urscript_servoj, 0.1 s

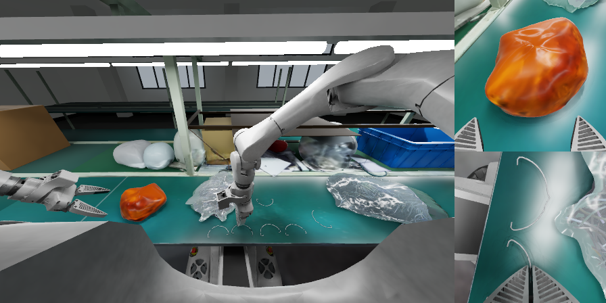R joints 24 -16 -126 -118 78 -54 12, 92 -27 20, 0 0 -100, 97 24 0, 1. L joints 120 79 -31 -61 -27 -14 -76, 146 582 98, 41 -41 -82, -85 -50 -18, 119. Base. Camera -245 25 580, 87 0 -49, 0 -100 -1
servoj([0.4222, -0.2728, -2.2013, -2.0579, 1.3657, -0.9388, 0.2040]) # right
rq_move(253) # right
servoj([2.0971, 1.3759, -0.5392, -1.0573, -0.4728, -0.2499, -1.3289]) # left
rq_move(2) # left
set_base([0.000, 0.000, 0.0000])

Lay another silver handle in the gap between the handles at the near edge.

rq_move(226) # right
